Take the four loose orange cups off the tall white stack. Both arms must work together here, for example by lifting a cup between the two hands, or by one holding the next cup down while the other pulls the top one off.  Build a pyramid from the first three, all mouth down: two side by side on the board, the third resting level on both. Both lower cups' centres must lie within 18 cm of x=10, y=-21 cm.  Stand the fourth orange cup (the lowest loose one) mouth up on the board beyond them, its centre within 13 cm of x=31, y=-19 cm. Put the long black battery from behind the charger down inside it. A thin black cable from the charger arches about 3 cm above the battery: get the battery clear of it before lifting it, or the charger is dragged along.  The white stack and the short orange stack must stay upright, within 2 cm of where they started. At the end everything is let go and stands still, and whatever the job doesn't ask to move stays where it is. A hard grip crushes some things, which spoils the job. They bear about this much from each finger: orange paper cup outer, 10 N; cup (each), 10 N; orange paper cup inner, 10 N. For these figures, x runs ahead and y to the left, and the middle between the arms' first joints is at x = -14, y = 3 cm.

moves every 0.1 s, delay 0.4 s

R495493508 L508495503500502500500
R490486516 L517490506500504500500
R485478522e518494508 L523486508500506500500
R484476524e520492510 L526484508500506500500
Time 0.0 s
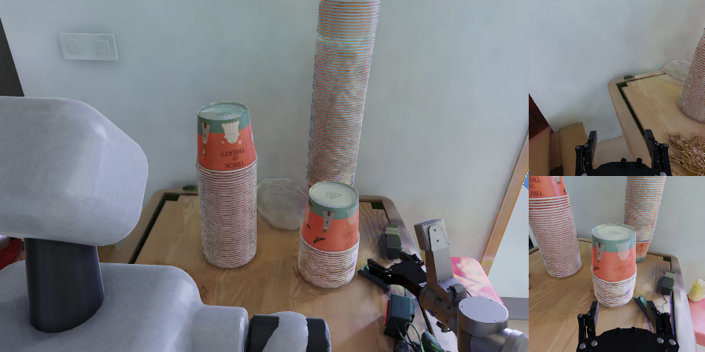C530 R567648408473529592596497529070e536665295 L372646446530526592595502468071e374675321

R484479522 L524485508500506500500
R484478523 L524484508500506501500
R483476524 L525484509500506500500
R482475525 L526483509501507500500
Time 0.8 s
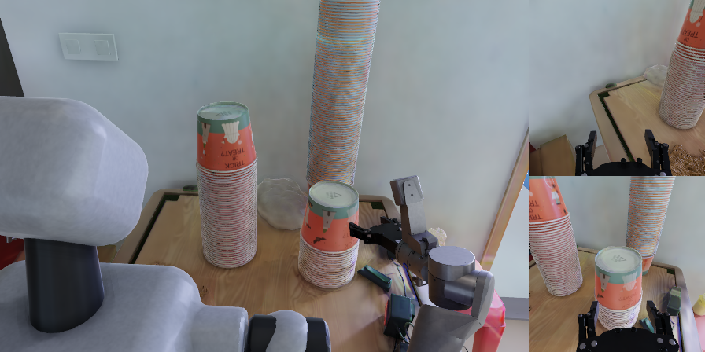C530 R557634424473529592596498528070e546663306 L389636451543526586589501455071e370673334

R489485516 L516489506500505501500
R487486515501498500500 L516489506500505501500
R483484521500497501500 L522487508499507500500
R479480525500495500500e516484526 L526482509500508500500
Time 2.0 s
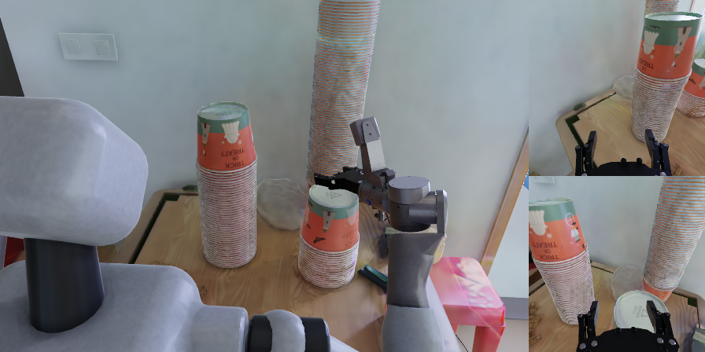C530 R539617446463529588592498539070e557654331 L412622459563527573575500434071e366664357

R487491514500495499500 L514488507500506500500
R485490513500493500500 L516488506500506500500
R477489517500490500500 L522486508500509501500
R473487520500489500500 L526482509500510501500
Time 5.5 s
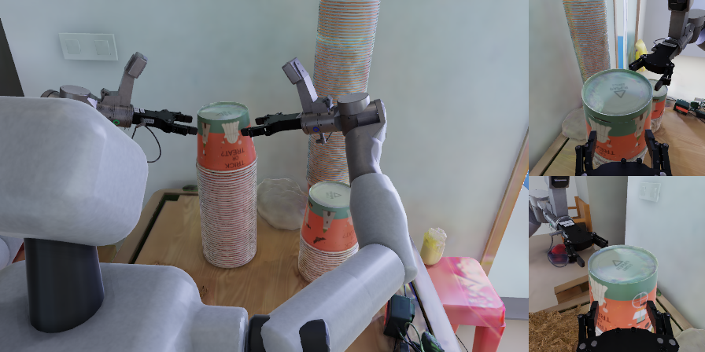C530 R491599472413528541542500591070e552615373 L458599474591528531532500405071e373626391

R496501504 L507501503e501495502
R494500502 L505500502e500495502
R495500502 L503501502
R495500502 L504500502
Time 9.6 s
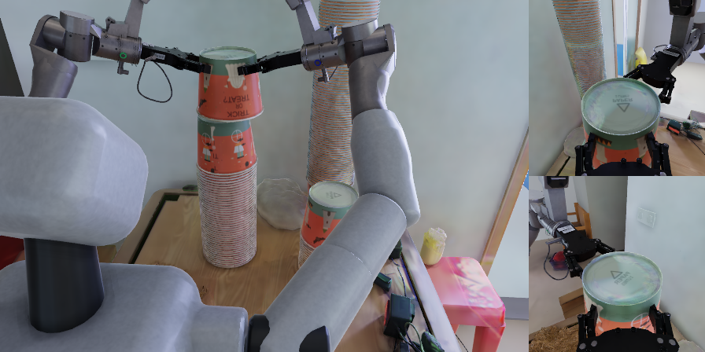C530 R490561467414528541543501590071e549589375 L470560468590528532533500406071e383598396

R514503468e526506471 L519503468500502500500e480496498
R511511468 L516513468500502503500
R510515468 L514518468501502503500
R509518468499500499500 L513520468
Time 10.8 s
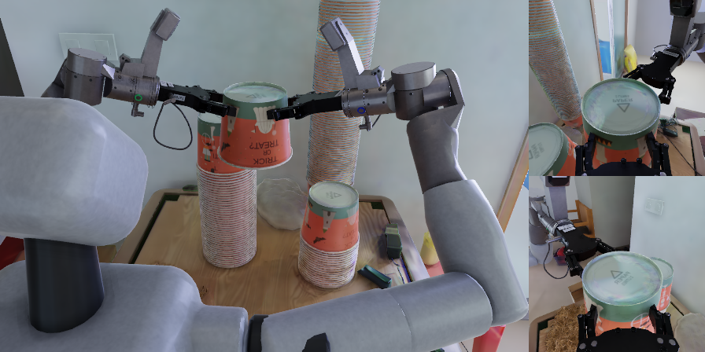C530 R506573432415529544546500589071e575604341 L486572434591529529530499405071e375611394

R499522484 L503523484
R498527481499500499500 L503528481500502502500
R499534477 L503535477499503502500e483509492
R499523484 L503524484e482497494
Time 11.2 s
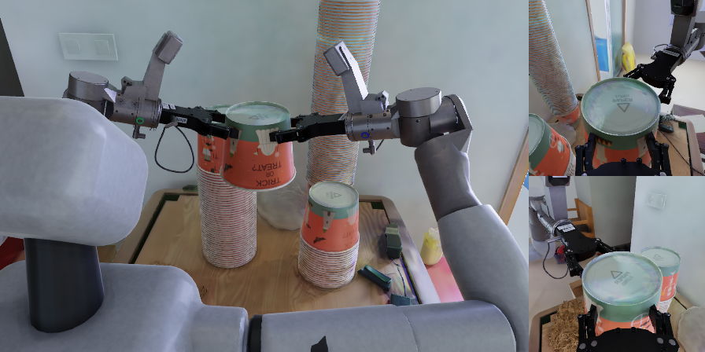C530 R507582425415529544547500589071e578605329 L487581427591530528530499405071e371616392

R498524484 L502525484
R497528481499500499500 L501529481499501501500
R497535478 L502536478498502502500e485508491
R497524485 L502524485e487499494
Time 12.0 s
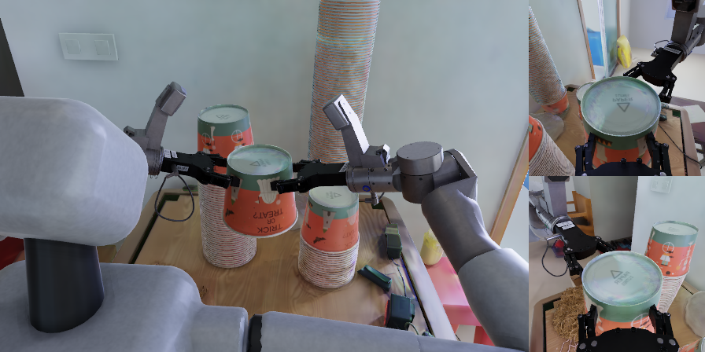C530 R508602413417531546548500588071e578600305 L488601415591532526528499404071e360621387

R497522486 L501524485
R496528483 L501529483499501501500
R496535480498500499500e492485482 L500537479498502502500
R496522486e494489489 L500524485
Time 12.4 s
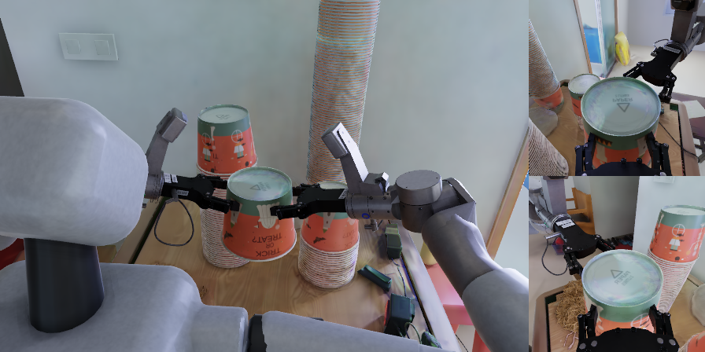C530 R508612407417533546549501587071e576597297 L488611410591533525527499404071e356625384

R496522486 L500524485
R497528484 L500530483
R496535480 L500537480498502502500
R496535481498500500500 L500537480498502502500
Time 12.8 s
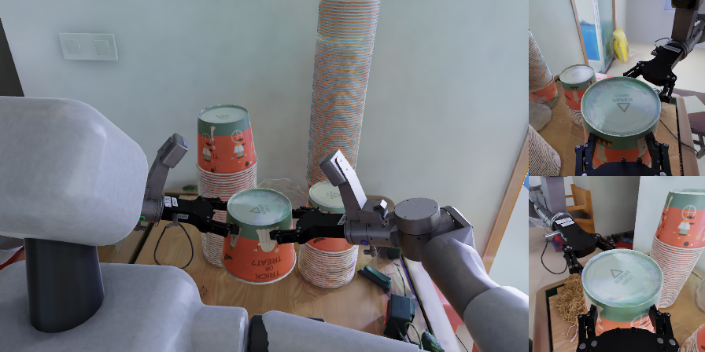C530 R508622402418533546549501587071e573593291 L488621404591534524526499404071e354630381

R496534482 L500536481
R495532483 L499536482498501501500
R495533484498500500500 L498536483497502501500
R494534484 L498537483497502501500e494516483
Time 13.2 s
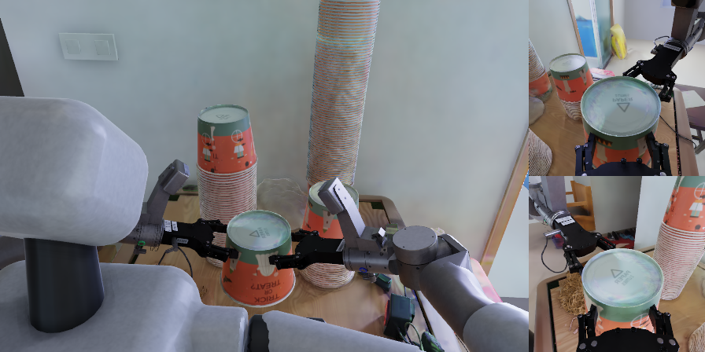C530 R508634396418534547550500587071e571590288 L488632399591535524526500403071e351634377

R495530486 L498534485e496516484
R494531488 L498535486
R494533489499499500500 L498537487498500501500
R494528490 L498533489498500502500
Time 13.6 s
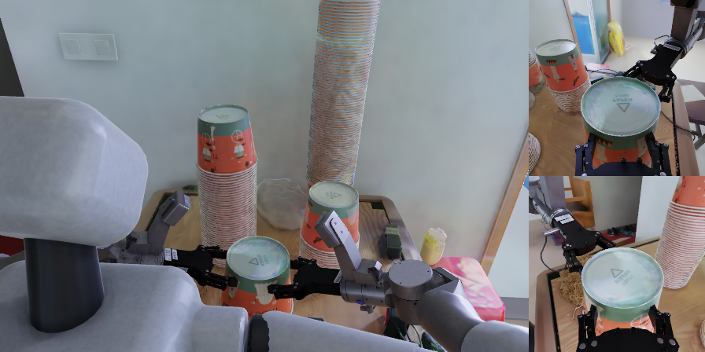C530 R507647391419535547551500586071e571588288 L487645394591536523524500403071e348638372

R494528491 L497532489
R494532492 L497536490
R495523493 L498528491497501501500
R495521494 L498525493497501501500
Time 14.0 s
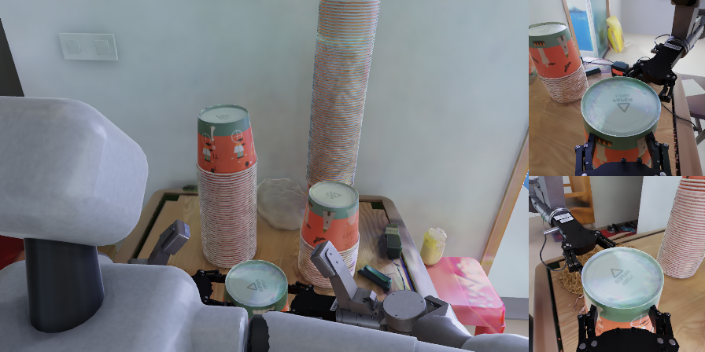C530 R506660387420536547551501586071e573589292 L486658390590537523525499403071e347643366

R496523496 L499526495
R496518496e504504515 L499521494e500508491
R496512497e503502512 L499516495e500507492
R497513498 L500515497
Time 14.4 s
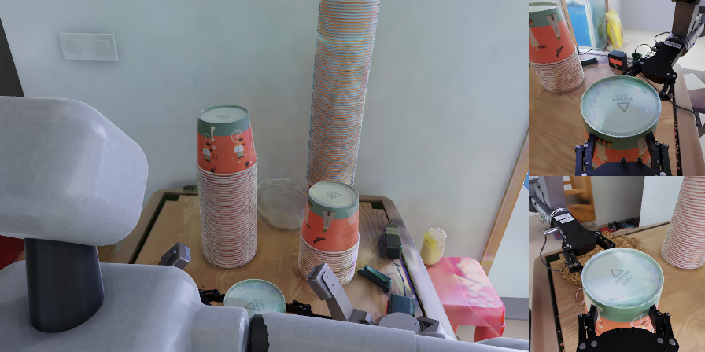C530 R506671385419536547551501586071e575592297 L486669388590538522524499403071e345645363

R502506495 L495508495
R506498493 L491499494
R509496495 L491496496
R512493496 L489494499
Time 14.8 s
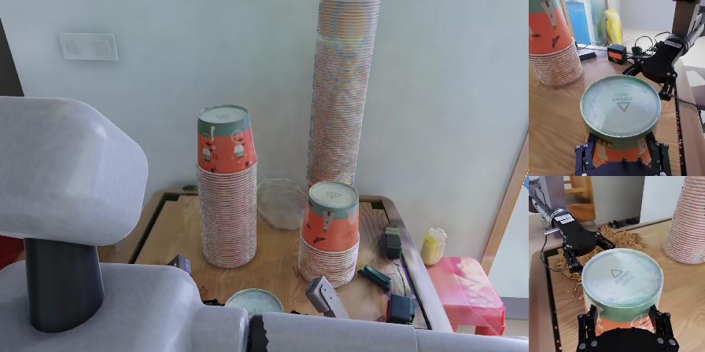C530 R505678384419536547551501586071e577594302 L485677387590538522524499403071e345647360

R514488494 L486489498
R511491497 L490492500
R505497500 L495498501
R502500501 L497502501
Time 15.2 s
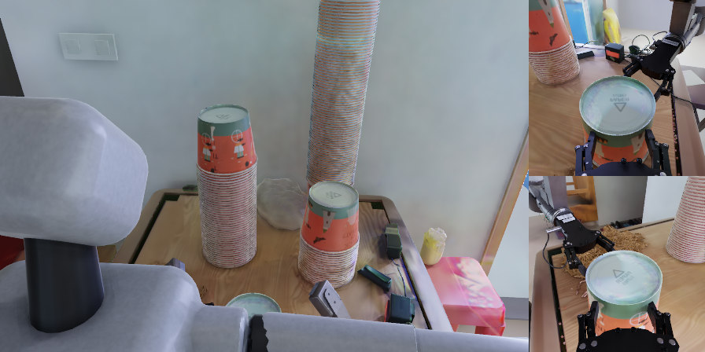C530 R506678382418535545549502587071e577594302 L483677385590538521523498403071e343646359

R502500500 L498502501
R502500500 L498502501
R502500501 L498502501
L498502501
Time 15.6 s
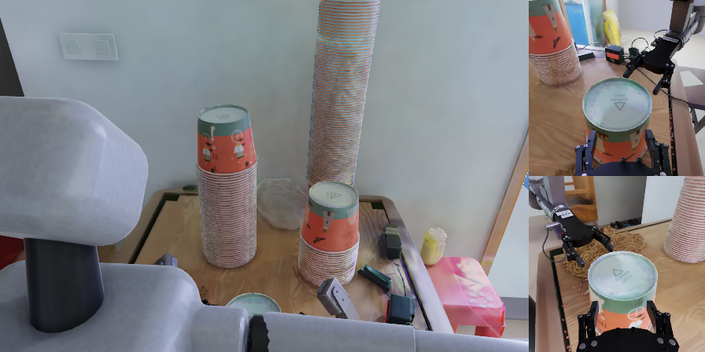C530 R509675380418535546550502587071e575591299 L480673385590537521523498403071e340644358

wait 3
R504490506 L498494511
R506480513 L496487521
R506470523 L492478534502498499500
R505465528501499500500 L490474540502498499500
R500464535502498500500 L487471544
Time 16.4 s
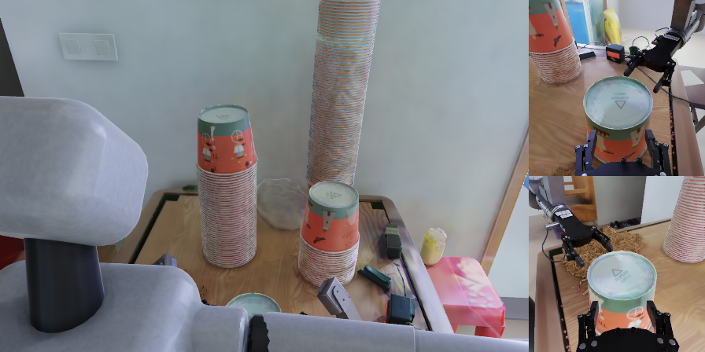C530 R510674381419536546550502587071e575591299 L479673385590538521523497403071e340643358

R497466540 L484469545502498499500
R492467543502498501500 L482468546503498499500e495490502
R490468544503498501500 L481469545502498499500e497492502
R489469545503498501500 L481468545501497498500
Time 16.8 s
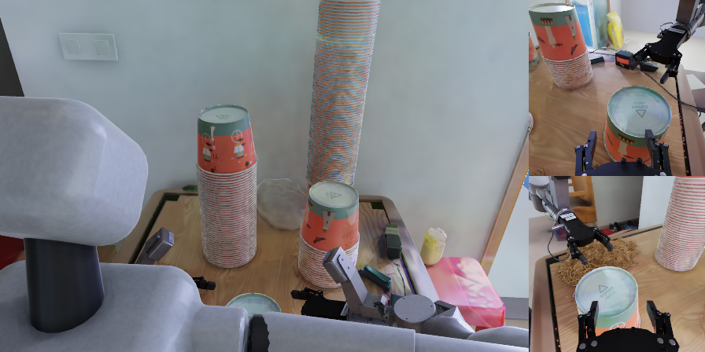C530 R512664388418536545549503587071e575590297 L477666395590537521524496403071e338639360

R488469545502498502500 L480468544502498499500
R487469546 L480468544502498499500
R486469546 L480468545502497499500
R485468546502498502500 L481468544502498499500
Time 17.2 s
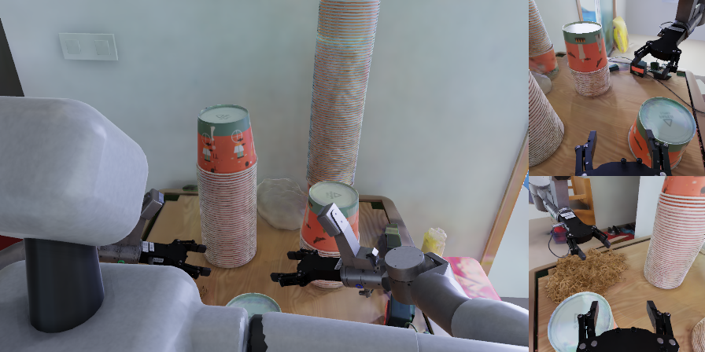C530 R510650407418535544548502588071e577597304 L470653414591536523526497403071e337634362

R486468546502498502500 L482467543
R487468546 L483466543501498499500e510495514
R486467545502498501500e488523548 L484466543501497498500e512496515
R486466544503498502500e484521549 L488465541501498497500
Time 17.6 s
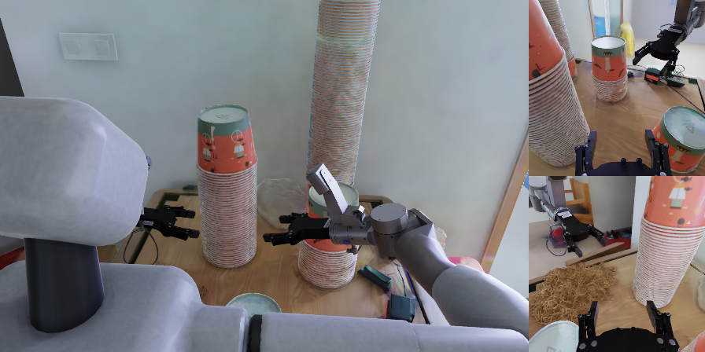C530 R505639426417534544547502588071e579606319 L462641431591534525528498404071e337629366

R486468543502499503500 L489466541
R487468541 L493464539502498499500
R487463540501498502500 L496463538502498499500
R488461536501498502500 L503463534501499499500
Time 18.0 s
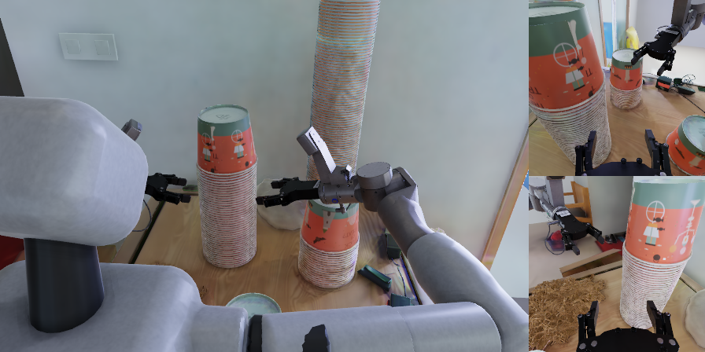C530 R501627444416533543545500589071e575613338 L455628448591532527529498404071e340625372

R489462534 L507463534501498499500
R491466529502499501500 L509467528e526487520
R492471524 L508472523501499499500e524488517
R495484513 L506483513
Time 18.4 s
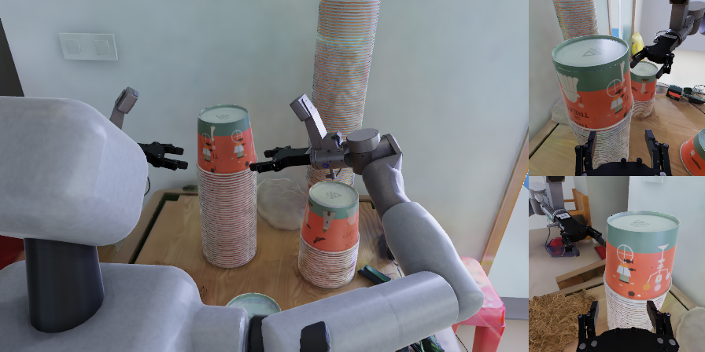C530 R497614460415531542544500590071e567614356 L453614463591531529531499405071e347619380

R496494504 L502494504
hold
R498502500
R498501500
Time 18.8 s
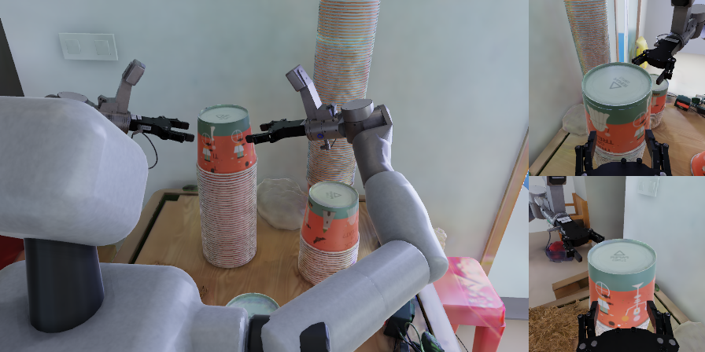C530 R494602471414530542543499590071e559609367 L456602473590529531533500406071e356614387

R498502500
hold
hold
hold
hold
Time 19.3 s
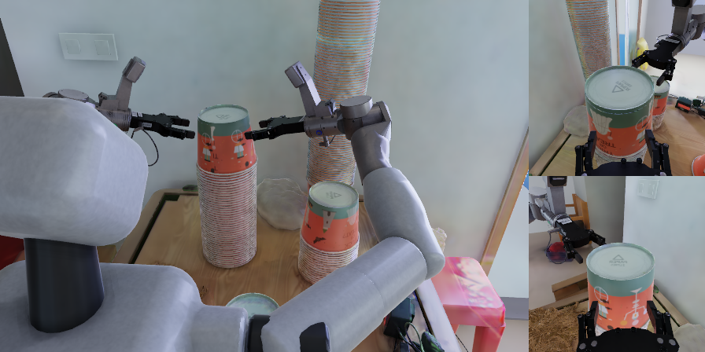C530 R494601472414529541543499590071e558608369 L456601474590529532533500406071e357613388

hold
R493501503500499501500 L508499503
R488501506 L514499505
R487501506 L513498504
R490500505500500501500 L510499504499500499500
R492499504 L509499504
R493499503 L508500504
R494499503 L506499503
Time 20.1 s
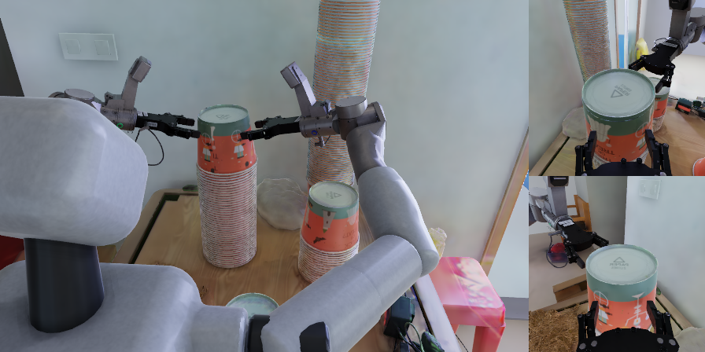C530 R490602473413529540542500591071e556608370 L460601475591529531532500405071e360613389

R496499502 L503500502
R497499502 L502500502
R496499502 L503500502
R495499502 L505500502
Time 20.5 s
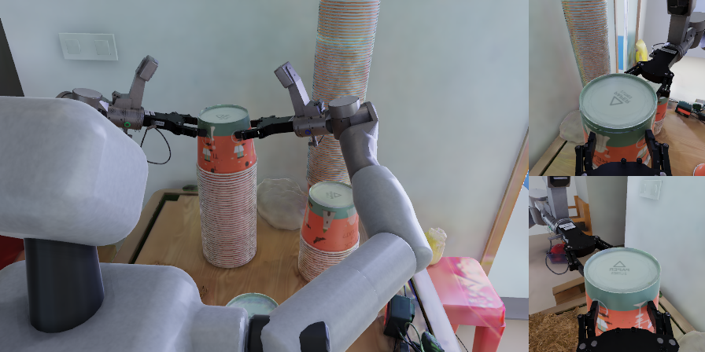C530 R487602474413529540542500591071e555608372 L463601476591528531532499405071e363612390

R495499502 L506500502
R496499501 L505501501
R496499499 L504501499
R496499498 L504501498
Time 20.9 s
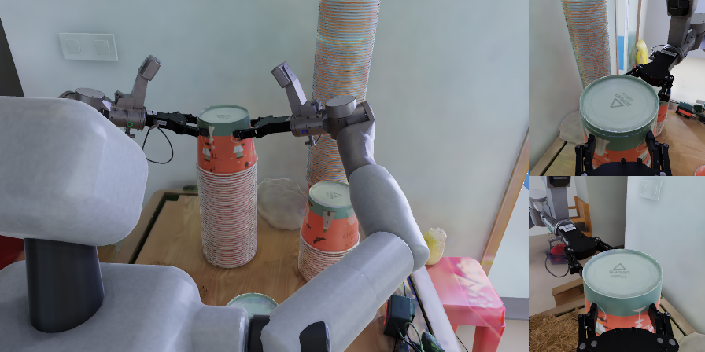C530 R486602475413528540542500591071e554608373 L464601476591528531533499405071e364612391

R496499498 L504501497
R496499498 L503501497
R496499498 L503501497
R496499498 L504501497
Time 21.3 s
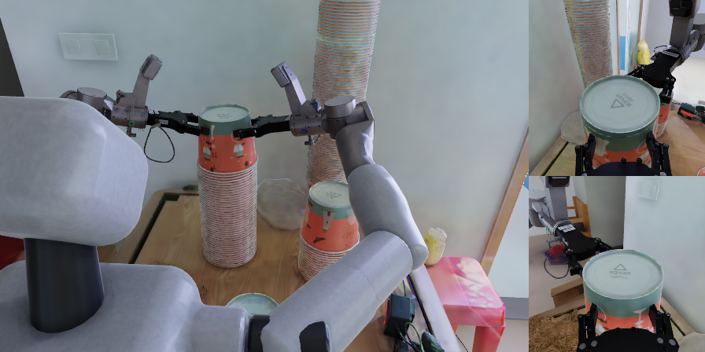C530 R486602476413528541543500590071e553608373 L465601477591528532533499406071e365612391

R496499498 L504501497
R496499498 L503501497
R496493498 L503494497
R496486498 L503488497
R497478499 L504480497
R497474499 L505476496
R497470499 L504471497
R497468499 L503468497
R497464498 L503464497
R497461498 L504461497
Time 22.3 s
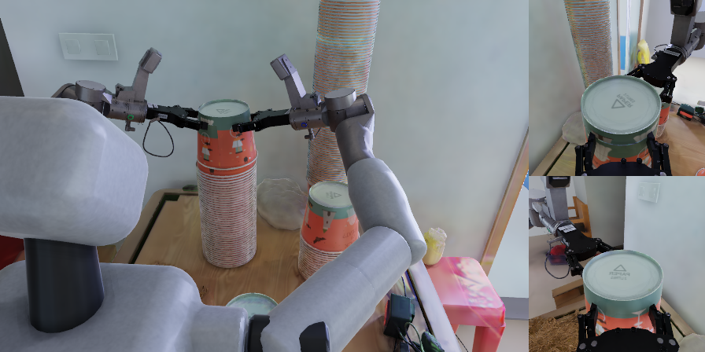C530 R485598476413529541543501590071e553606374 L465597478590529532534499406071e365610392

R498455497 L505456495
R499452495 L506453493
R500454491 L508456490
R502460489 L509461488
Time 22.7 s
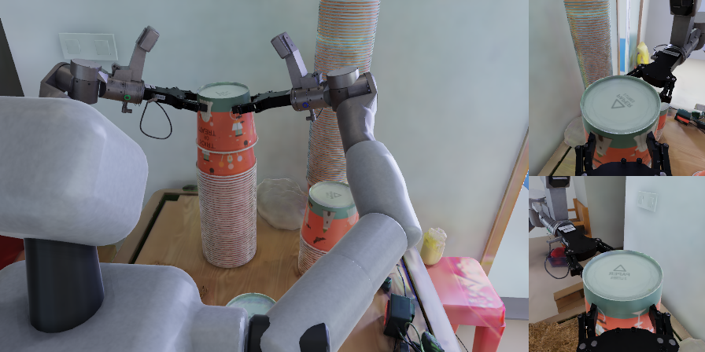C530 R485585476413529541543501590071e550598376 L465584477590529532533499406071e369601393

R500476492 L507478491e510491501
R497490497 L505492495e506499501
R497499499 L504499497
R496499498 L503500497
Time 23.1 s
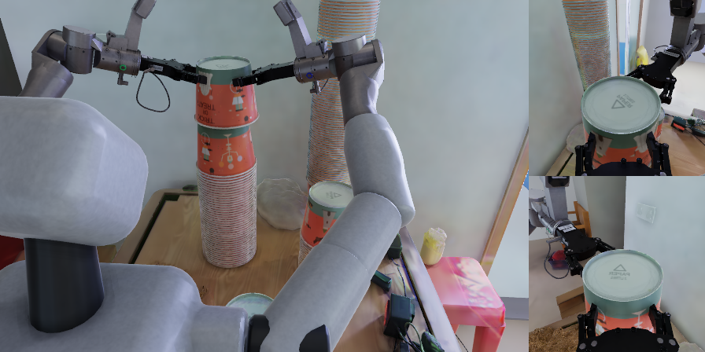C530 R487568474413529541543501590071e546589377 L466567476590529532534499406071e373591393

R496499498 L503500496
R496498498 L503500496
R497498498 L503499497
R497499498 L503499497
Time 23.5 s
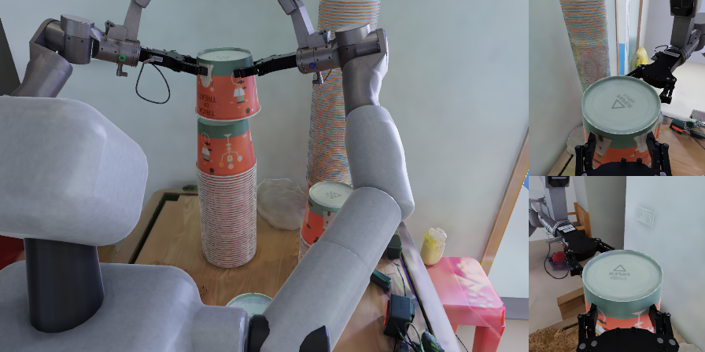C530 R487564473413528541543501590071e545586377 L467563475590528532534499406071e375589393

R503499487 L510499486
R509498475 L516499475500502500500
R514497467 L520499466501503500500
R514498465501500501500 L521499465500503500500
R512498469 L519500468500503500500
